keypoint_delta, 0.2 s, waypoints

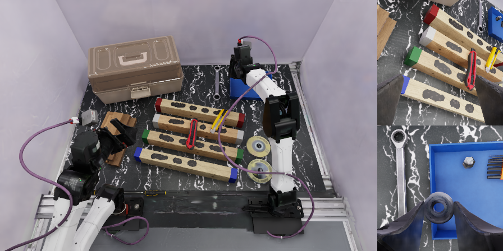R 215 828 774, 6 63 77, 99 4 -11, 38. L -235 694 379, 15 36 92, 85 -52 6, 91. Camera 947, -1 86 51, 100 2 0

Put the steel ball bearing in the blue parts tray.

R510487520533492504458490513 L500500500
